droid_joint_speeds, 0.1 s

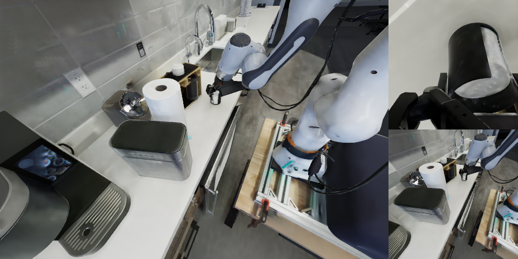R joints 12 -10 -34 -155 -55 168 65, 464 -140 59, 35 -24 -91, 57 82 0, 68. Camera 189 489 539, 38 -52 -76, -85 -51 -8

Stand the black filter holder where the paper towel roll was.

[0.00, 0.00, 0.00, 0.00, -0.01, 0.01, 0.01, 0.67]
